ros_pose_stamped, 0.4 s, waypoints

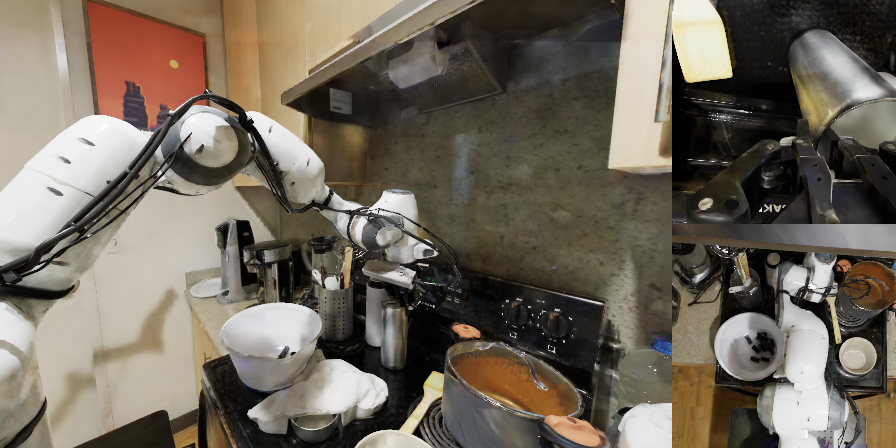R 751 -35 160, 21 2 -98, -12 99 0, 6. Camera 134 -459 502, 64 76 -13, 76 -65 -1
pose: {position: {x: 0.7512, y: -0.0347, z: 0.1602}, orientation: {x: -0.059, y: 0.993, z: 0.005, w: 0.105}}
gripper: {position: 0.0063}

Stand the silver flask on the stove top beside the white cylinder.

pose: {position: {x: 0.7521, y: -0.0336, z: 0.1582}, orientation: {x: -0.055, y: 0.993, z: 0.006, w: 0.102}}
gripper: {position: 0.0001}
